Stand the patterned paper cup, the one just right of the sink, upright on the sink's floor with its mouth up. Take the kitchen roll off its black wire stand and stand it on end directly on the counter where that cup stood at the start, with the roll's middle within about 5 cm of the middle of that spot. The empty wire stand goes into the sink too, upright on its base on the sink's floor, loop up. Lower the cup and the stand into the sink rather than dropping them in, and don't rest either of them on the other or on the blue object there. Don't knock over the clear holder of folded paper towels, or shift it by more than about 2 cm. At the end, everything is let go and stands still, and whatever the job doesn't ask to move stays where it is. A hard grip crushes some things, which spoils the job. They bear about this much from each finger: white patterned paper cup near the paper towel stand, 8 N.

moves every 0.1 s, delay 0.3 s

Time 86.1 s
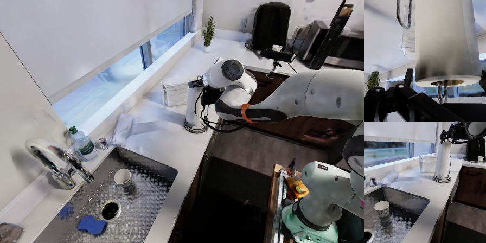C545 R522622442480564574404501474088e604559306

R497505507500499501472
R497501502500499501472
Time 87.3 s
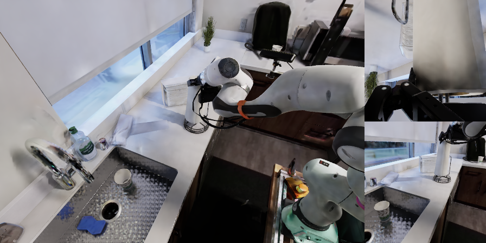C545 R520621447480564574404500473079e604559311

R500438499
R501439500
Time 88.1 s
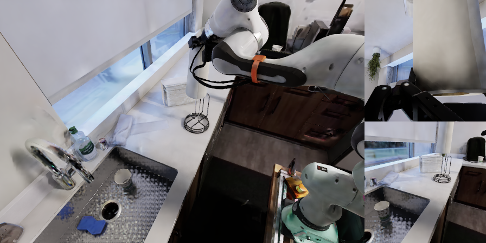C545 R520573447480564574404500474079e611557312

R501467500
R498474499
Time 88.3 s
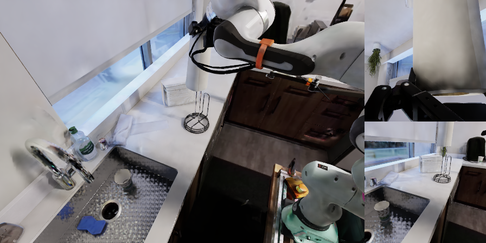C545 R520560447480565574404500473079e612557316

R499472499
R498472499
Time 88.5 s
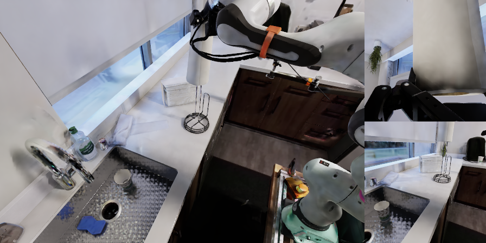C545 R521553447480565574404500473079e611557319

R500480500
R500493500
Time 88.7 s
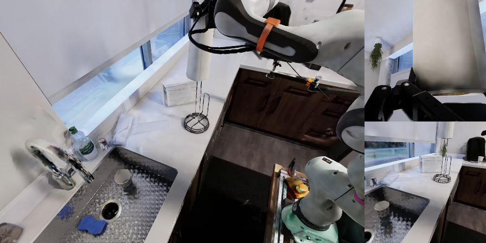C545 R520548447480565574404500474079e607559320

hold
R500498501
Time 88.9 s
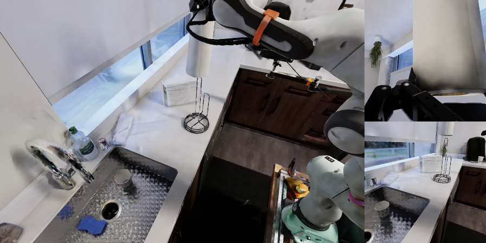C545 R520543447480565574404500474079e604560320

R500498500
hold
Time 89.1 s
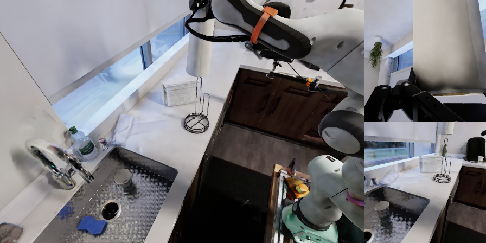C545 R520542447480565573404500474079e603561321

hold
hold
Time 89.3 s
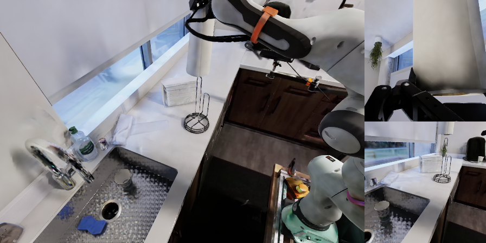C545 R520542447480565573404500474079e603561321

hold
R491500491
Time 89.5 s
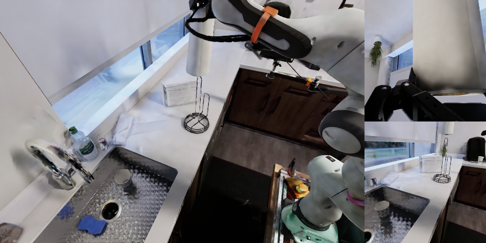C545 R520542447480565573404500473079e603561321

R481500482500499500490
R467501469500498500490
R462501463
R458501459500499500490
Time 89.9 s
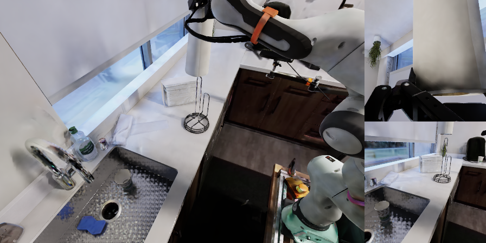C545 R518542444479565573404500473079e602561320

R458501459
R459503461500499500490
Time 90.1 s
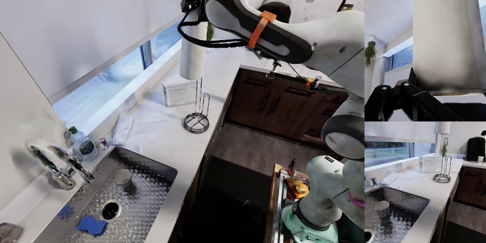C545 R510542437478565573404500471079e601561318

R458504460500498499490
R460517463
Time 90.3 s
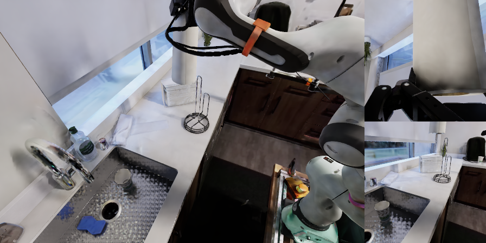C545 R501542428477564573405500470079e598562316

R464528466499499500490
R475544478
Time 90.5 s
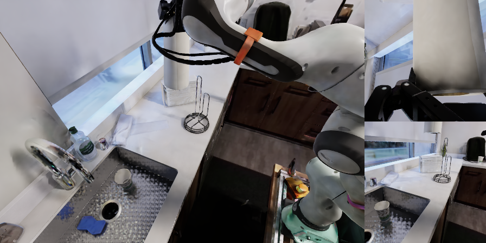C545 R492543419476564573405500468079e594564314

R486552488
R495561497
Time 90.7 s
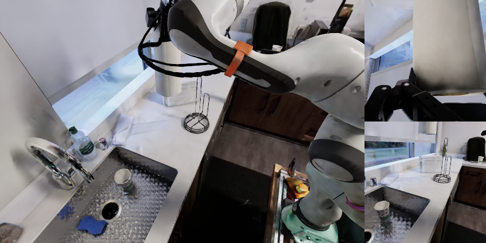C545 R484547410475565572405501467079e591566311

R498560499
R500560500
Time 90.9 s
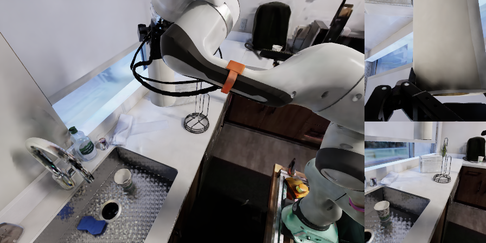C545 R479557405475565572406500467079e592565307

R500559500
R500559500
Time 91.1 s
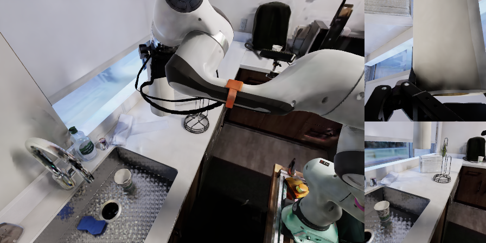C545 R478570404475565572406500467079e597562305

R500558501
R500559501
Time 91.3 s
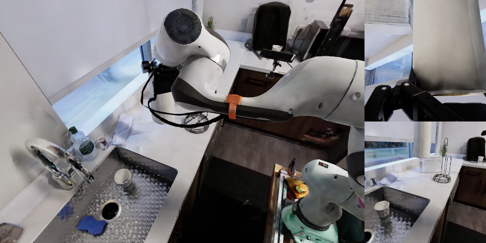C545 R478583404475565572406500467079e600561304

R499559501
R498554501
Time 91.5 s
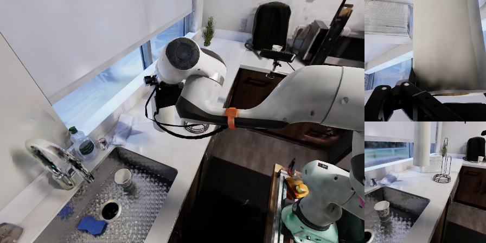C545 R478596404475565572406500467079e600561303

R499549502
R499534502
